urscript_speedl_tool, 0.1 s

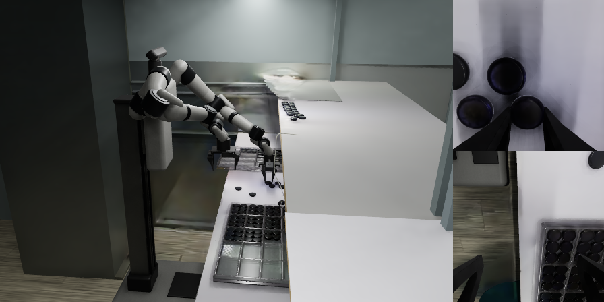R -10 658 1584, 3 100 -1, 100 -3 -9, 89. L 207 813 1791, -2 98 -20, -100 0 10, 29. Camera 826, 0 34 94, 100 0 0

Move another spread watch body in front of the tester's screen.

speedl(in_tool([0.000, 0.000, 0.000, 0.00, 0.00, 0.00]), a=5) # right
rq_move(3) # right
speedl(in_tool([-0.005, 0.000, -0.002, 0.00, 0.00, 0.00]), a=5) # left
rq_move(145) # left
